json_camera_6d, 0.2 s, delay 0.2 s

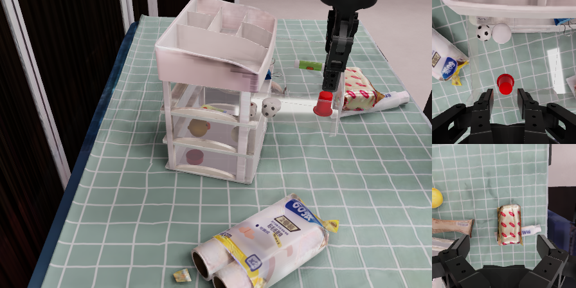R 296 -403 775, -5 77 64, 100 8 -3, 85. L 172 -105 597, 0 78 63, 24 -61 76, 32. Camera 497, 1 -78 -63
{"right": {"position": [0.296, -0.403, 0.775], "rotation": [0.070, -0.633, 0.771, 0.996, 0.080, -0.025], "gripper": 0.085}, "left": {"position": [0.172, -0.105, 0.597], "rotation": [-0.972, -0.150, 0.183, 0.237, -0.608, 0.758], "gripper": 0.032}}

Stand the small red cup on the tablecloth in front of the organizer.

{"right": {"position": [0.296, -0.403, 0.775], "rotation": [0.070, -0.633, 0.771, 0.996, 0.080, -0.025], "gripper": 0.085}, "left": {"position": [0.171, -0.075, 0.622], "rotation": [-0.972, -0.152, 0.181, 0.236, -0.610, 0.756], "gripper": 0.029}}
